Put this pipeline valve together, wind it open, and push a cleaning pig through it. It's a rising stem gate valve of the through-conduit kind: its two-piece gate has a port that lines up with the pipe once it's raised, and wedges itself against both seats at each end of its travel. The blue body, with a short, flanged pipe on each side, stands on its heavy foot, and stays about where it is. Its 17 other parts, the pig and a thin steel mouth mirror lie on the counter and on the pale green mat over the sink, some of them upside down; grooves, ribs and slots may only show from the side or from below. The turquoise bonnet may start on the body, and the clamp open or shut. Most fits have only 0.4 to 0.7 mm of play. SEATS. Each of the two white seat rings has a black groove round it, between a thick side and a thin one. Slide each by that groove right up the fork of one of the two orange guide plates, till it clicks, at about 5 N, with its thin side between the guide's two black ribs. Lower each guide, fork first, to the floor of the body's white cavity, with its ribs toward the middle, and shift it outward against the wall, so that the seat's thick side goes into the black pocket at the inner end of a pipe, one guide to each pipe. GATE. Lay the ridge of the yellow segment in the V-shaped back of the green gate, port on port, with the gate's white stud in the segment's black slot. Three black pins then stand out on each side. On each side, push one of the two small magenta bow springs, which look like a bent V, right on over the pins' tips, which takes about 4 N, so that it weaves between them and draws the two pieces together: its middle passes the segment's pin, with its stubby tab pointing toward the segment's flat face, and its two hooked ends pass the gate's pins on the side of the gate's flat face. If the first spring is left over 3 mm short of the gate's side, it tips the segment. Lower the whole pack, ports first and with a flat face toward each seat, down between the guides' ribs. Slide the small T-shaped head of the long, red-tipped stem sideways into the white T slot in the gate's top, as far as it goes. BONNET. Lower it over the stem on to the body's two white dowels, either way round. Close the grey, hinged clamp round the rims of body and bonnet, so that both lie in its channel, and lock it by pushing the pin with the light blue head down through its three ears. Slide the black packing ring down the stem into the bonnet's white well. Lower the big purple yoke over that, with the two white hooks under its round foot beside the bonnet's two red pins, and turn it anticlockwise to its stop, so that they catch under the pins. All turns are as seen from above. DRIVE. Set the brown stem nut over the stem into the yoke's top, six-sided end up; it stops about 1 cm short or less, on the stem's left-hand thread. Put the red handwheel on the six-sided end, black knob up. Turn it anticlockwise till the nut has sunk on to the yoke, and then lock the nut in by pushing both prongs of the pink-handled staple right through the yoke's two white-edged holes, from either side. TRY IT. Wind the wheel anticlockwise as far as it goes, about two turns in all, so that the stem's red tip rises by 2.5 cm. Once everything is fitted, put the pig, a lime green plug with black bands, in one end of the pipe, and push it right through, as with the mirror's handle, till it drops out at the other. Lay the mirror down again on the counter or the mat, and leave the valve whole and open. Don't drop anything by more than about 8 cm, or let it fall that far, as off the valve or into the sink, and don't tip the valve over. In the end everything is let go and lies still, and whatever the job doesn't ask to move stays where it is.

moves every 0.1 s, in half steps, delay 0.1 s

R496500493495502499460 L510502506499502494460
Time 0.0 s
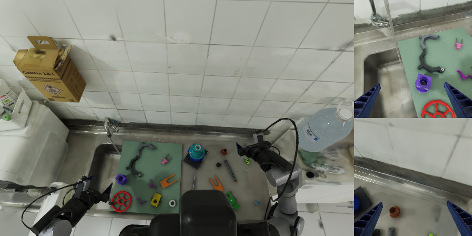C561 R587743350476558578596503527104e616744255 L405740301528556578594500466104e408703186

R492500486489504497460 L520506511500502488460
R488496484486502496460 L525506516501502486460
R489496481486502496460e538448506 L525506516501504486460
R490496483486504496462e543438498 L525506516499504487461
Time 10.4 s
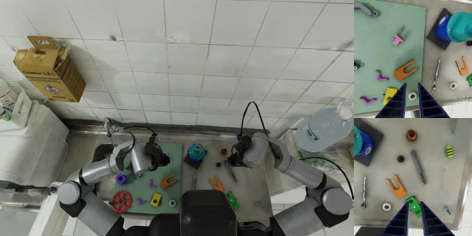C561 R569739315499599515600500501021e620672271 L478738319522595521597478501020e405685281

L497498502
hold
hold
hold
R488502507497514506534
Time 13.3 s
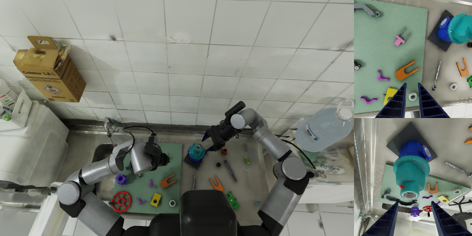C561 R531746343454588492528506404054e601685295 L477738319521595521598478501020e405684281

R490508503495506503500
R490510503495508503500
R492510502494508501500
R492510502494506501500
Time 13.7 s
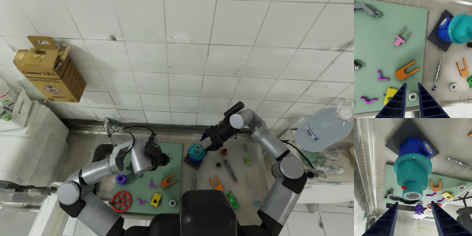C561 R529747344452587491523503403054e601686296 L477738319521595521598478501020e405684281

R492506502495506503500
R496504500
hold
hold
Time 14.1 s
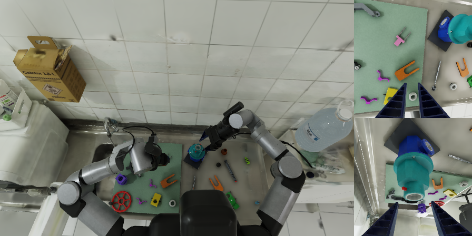C561 R528748344450586490521501402054e600687297 L477738319521595521598478501020e405684281

hold
R492514498
R486522496
R487524494
R491520496
R492518498
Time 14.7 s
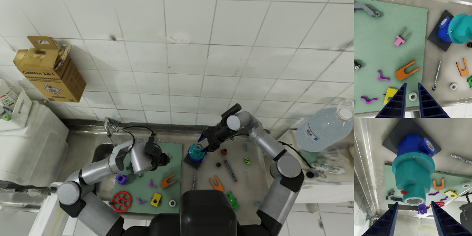C561 R526751344450586490520501402054e600689297 L477738319521595521598478501020e405684281

R494516497
R495514496
R496510498
R497510499
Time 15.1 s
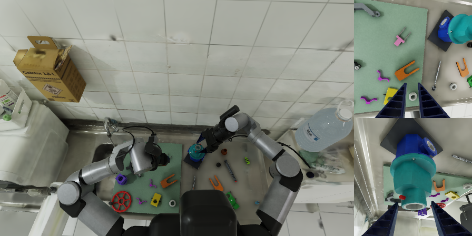C561 R524754343450586490520501402054e600690298 L477738319521595521598478501020e405684281

R497510499
R497512499
R497508499
R499506498
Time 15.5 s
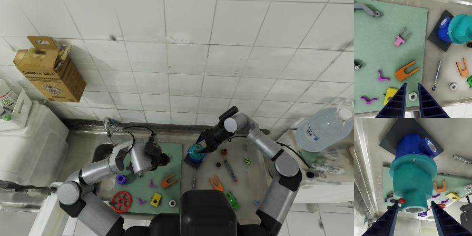C561 R524755343450586490520501402054e599690298 L477738319521595521598478501020e405684281

R500502500499498498460
R502502499499498498460
R502502499502500499460
R502502499502500499461
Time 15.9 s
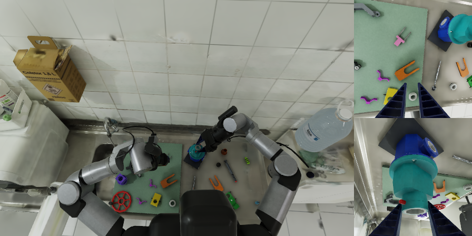C561 R524755343450586490521501402040e599690298 L477738319521595521598478501020e405684281

R502502499499500498461
hold
hold
hold
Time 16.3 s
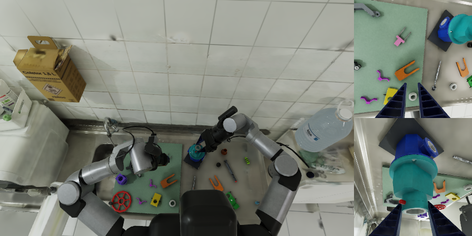C561 R524755343451586490521500402040e599690298 L477738319521595521598478501020e405684281

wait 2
R500486500
R501472502501500502490
R507460500
R516456500502498503490
R535468493500496504490
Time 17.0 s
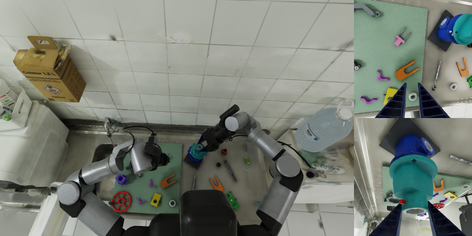C561 R526750342451587489522500402040e601688296 L477738319521595521598478501020e405684281

R556484489501496506490
R560496488500496504490
R557500483
R557502483500498504490
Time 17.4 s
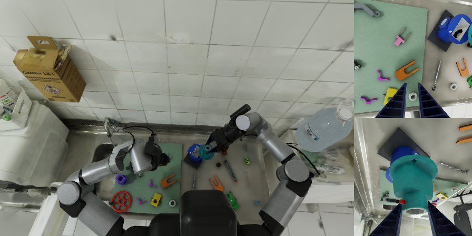C561 R539749339450586487525500403040e607688292 L477738319521595521598478501020e405684281

R563504482501496506490
R533500490
R535502489
R547506482502498503490
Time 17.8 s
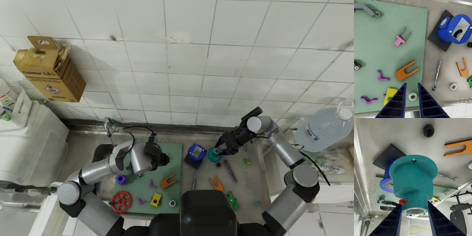C561 R549751336449585486527501404040e613689287 L477738319521595521598478501020e405684281

R563512478501498502490e533514469
R532506488e518514483
R532508488501498502490
R546512483
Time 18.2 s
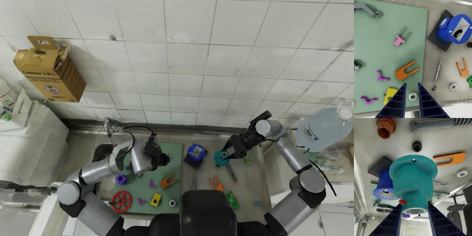C561 R560754332449585485529501404040e618690282 L477738319521595521598478501020e405684281

R560518477501498502490
R534510487
R534512487501498502490
R546516480
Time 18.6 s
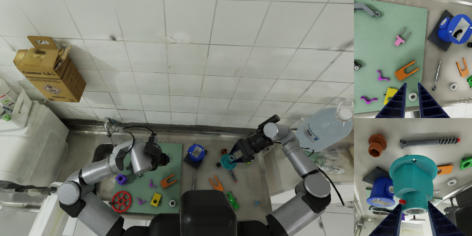C561 R570757328450585485532502405040e622691278 L477738319521595521598478501020e405684281

R560522477500500500490
R534512487
R534514487500498500490
R546520480
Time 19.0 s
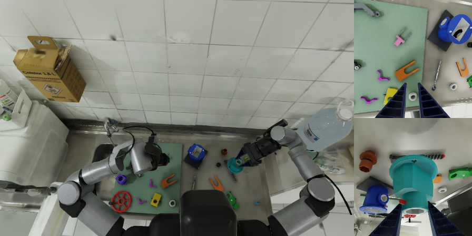C561 R579761323451585483534501406040e624691274 L477738319521595521598478501020e405684281

R559528475502498499490
R533516486
R530516485500498500490
R538522483
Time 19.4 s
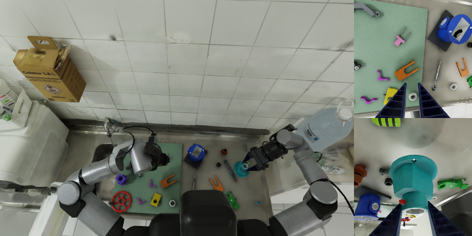C561 R589766318452586482536501407040e626692271 L477738319521595521598478501020e405684281

R542524481502498499490
R531518487
R518510495
R514510497500500500490
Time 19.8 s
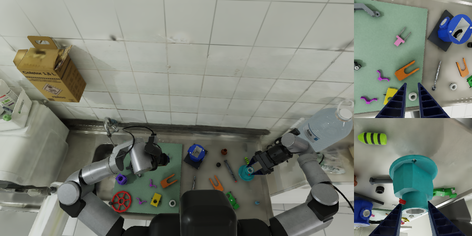C561 R596771314453586481538500407040e627692269 L477738319521595522598478501020e405684281

R514510497
R513510495500498500490
R510508497
R507506500
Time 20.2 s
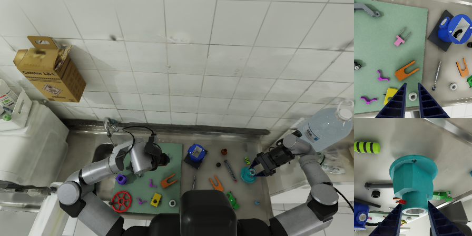C561 R599773313453586480539500408040e628693268 L477738319521595522598478501020e405684281

R506506499
R506504499502498499490
R507504500
R505504501
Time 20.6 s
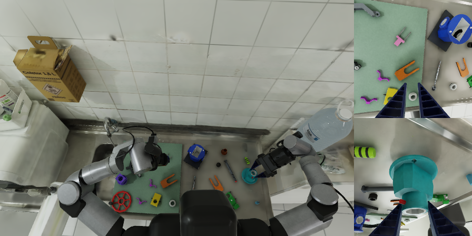C561 R600774312454587480540500408040e628693268 L477738319521595522598478501020e405684281

R503502501
hold
R499498505
R497498506
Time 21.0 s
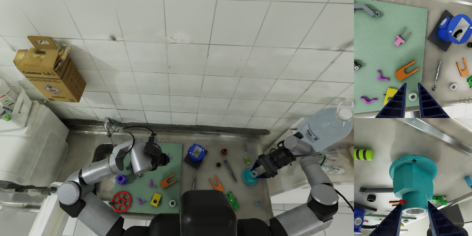C561 R601774311455587480540499408040e628693268 L477738319521595522598478501020e405684281

R497498506
R499498505
R498498504
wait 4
R500508500
R498516501
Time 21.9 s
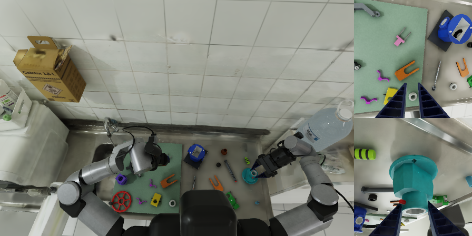C561 R601775312454587480540500408040e628694268 L477738319521595522598478501020e405684281

R500518500
R502510499
R502508499
R502512499
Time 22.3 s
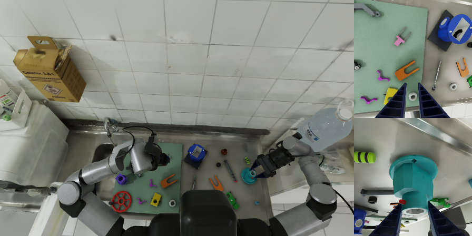C561 R600777312454587481540501408040e628695269 L477738319521595522598478501020e405684281

R503512498
R503512498
R502512499
R503508498
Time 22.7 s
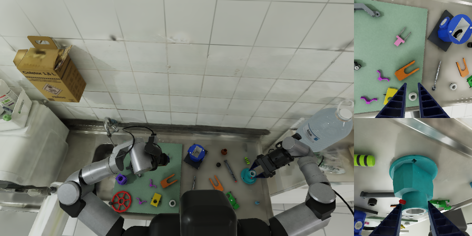C561 R600779312454587481540501408040e627695269 L477738319521595522598478501020e405684281

R503504498
R503504498
R502502496
R502502496
R501504497
R502504499
R503502498
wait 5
R502502499499500498514
R502502499499500498512
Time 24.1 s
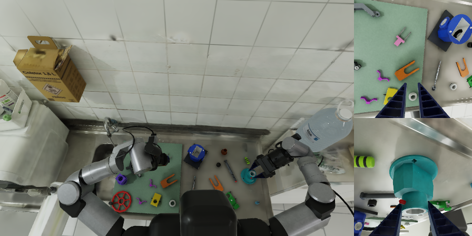C561 R601779312454587480540500408041e627696269 L477738319521595522598478501020e405684281

R502502499500500500510
R497496502
R497496502
R498496504
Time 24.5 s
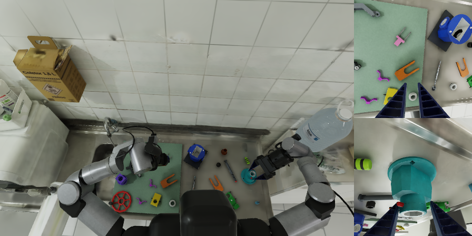C561 R601780312454587480540500408051e627696269 L477738319521595522598478501020e405685281

R500494504 L493506508
R502490503 L487514514501498497500
R502488503 L484518516498496497500
R505488504 L484520516498496497500
R506488506 L485518518
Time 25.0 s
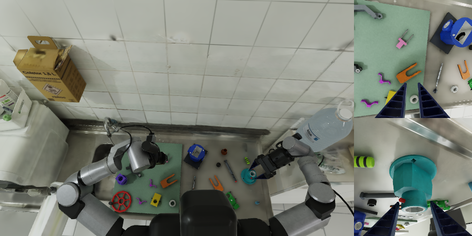C561 R602778312454587480540500408051e627695269 L475741322523595522597476503020e403686280

R502492503 L489512509
R501490502 L490512510499498498500
R503488501 L487516514
R505486501 L484520516497496499500
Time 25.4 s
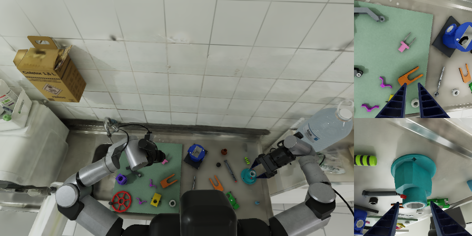C561 R602776313454587480540500408051e627695270 L472744325524595522597475504020e402688278

R505486501 L484518516
R505484501 L485518518498498497500
R506484503 L487520517
R506486503 L486518515499496498500
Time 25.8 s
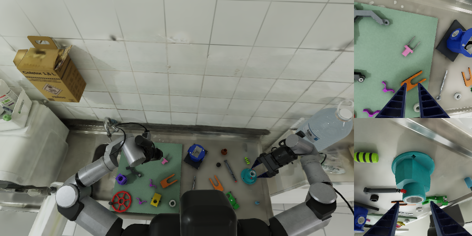C561 R603773313454587480540500408051e627694269 L469747329525595521596473506020e401690278

R494488497499500498506 L486516515
R482488489498498497506 L484518516
R478488485498496497500 L484518516497496499500
R478488485 L486518515
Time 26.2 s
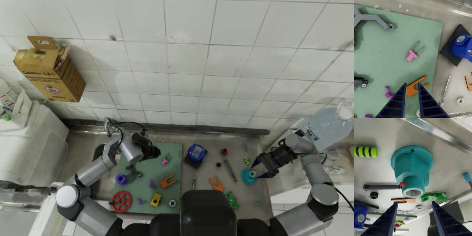C561 R600771311455587479540498408057e628692268 L466751332525595521596473508020e400691277

R478490485496498498500 L488518516
R476490486 L487520514499498498500
R480490489 L489518513
R480490489499498498500 L490514510
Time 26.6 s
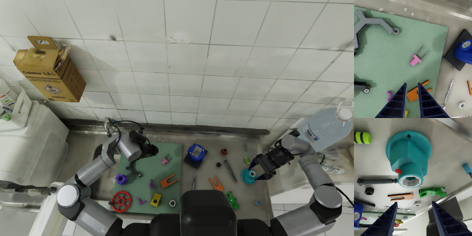C561 R596769309457587477541496409057e628690266 L463754335525594521596472509020e400693277

R473492490498498497500 L492510509500498500500
R472494491 L493512508
R474492492 L493512508497498499500
R476492491499498498500 L493512508
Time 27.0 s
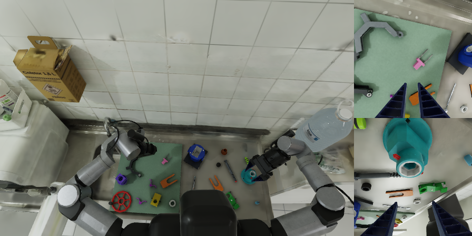C561 R591767307458587476541494409057e628688265 L461756337525594521595472511020e400694277

R474492492 L493512508
R472494491500498496500 L493512508500498500500
R480496493 L495510507
R478496494 L498506501
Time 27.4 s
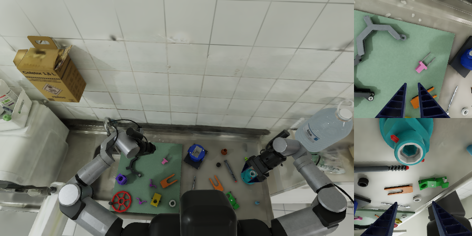C561 R585766305460588474542493409057e628687265 L460758339525594521595472512020e400695278

R476496495
R474496494
R474496494499498498500
R473496493
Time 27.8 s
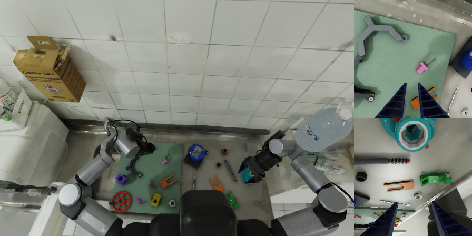C561 R580765304461588474541492409057e628687265 L459758339525594521595472512020e400695278

R471496494501496497500
R471498494
R476498495
R477498497
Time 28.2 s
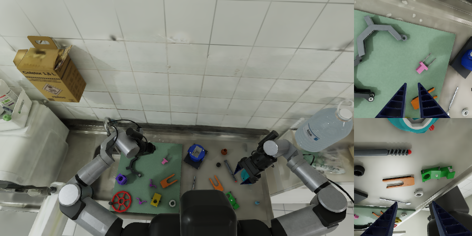C561 R575765303462589474542491410057e628686266 L460758339525594521595472512020e400695278

R473498497
R470500496
R472500495
R472498495501498497500
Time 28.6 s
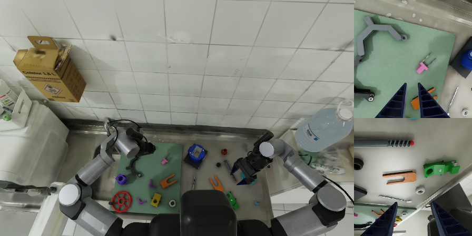C561 R569765302462589474542491410057e627687267 L460758339525594521595472512020e400695278

R470498496
R470498496
R479500496
R478500499
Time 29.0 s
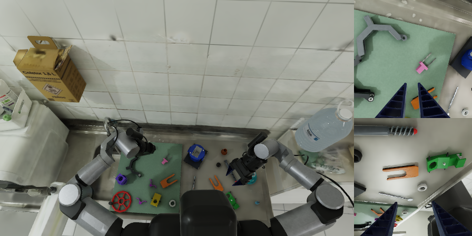C561 R564764301463589473542491410057e626687269 L460758339525594521595472512020e400695278

R474502499
R470500496502496499500
R470500496
R469500499e495516515
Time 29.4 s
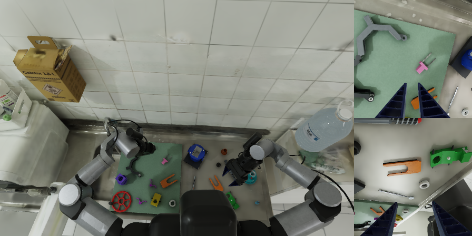C561 R558764301464589473543491410057e625688271 L460758339525594521595472512020e400695278

R471502498e496516514
R472502495
R477500497
R478500499
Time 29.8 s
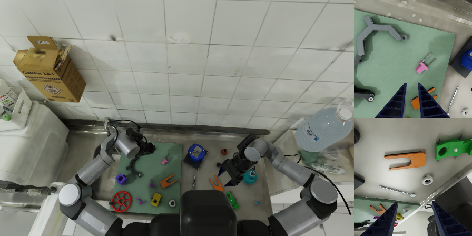C561 R553765300464589473543491410057e624690274 L460758339525594521595472512020e400695278

R474502499
R471504498502498499500
R471504498
R471504498
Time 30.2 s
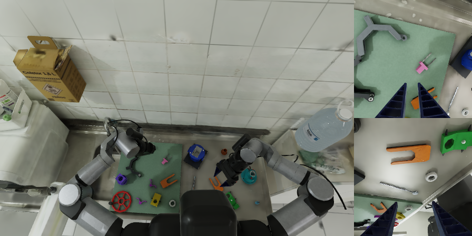C561 R547765300464590474543491410057e622691277 L460758339525594521595472512020e400695278

R471504498
R471502498
R480502498
R480504498502498499500
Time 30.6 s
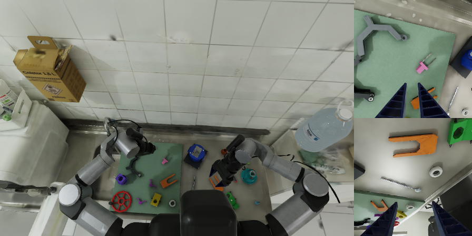C561 R542765300464590474544491410057e620692281 L460758339525594521595472512020e400695278

R476504498
R471504498
R472504500
R472504500503498501500
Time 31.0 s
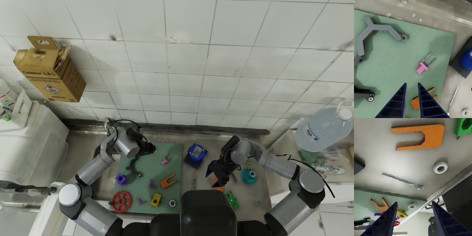C561 R536766300465590474544492411057e617693284 L460758339525594521595472512020e400695278

R472504500
R471506498
R478504499e489516513
R479504500e489516513
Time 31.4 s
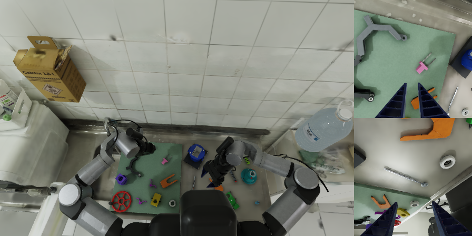C561 R531767300465590475545493411057e614695287 L460758339525594521595472512020e400695278

R475504501
R471506503
R471506503503500501500
R473506502
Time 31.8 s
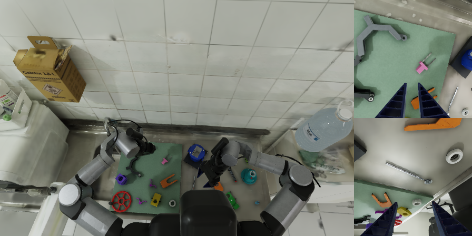C561 R525768300464590476544493411057e611697290 L460758339525594521595472512020e400695278

R472506500
R471506503501498502500
R480504502
R480506502
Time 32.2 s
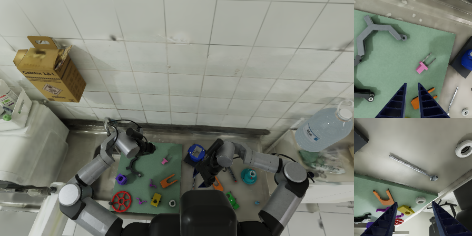C561 R520769300463590476545494411057e607698293 L460758339525594521595472512020e400695278

R474506503
R471506503
R472508504503500501500
R474508503
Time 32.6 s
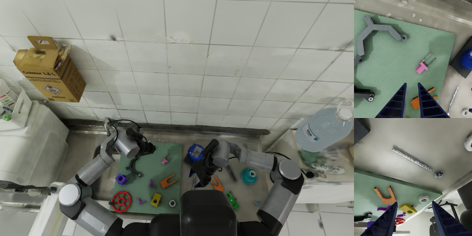C561 R514770301463590476545495411057e604699296 L460758339525594521595472512020e400695278

R473506502501498502500
R471506503
R479506503
R480508502e488516507
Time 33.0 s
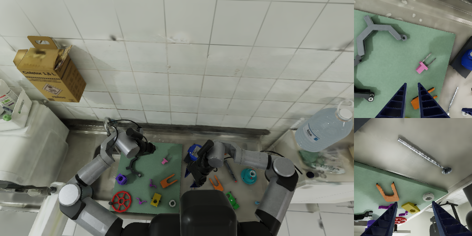C561 R509771301462590476546496411057e600701298 L460758339525594521595472512020e400695278

R477508504501500502500e486518508
R471508503
R472508504502500503500
R472508504
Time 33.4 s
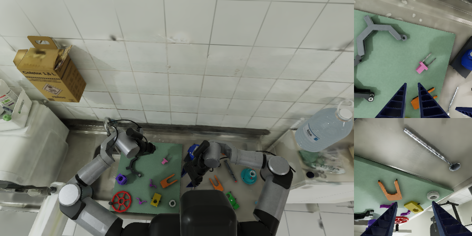C561 R503772302461589477546497411057e596704300 L460758339525594521595472512020e400695278

R474510503
R472510504
R480508505501500502500
R480508505
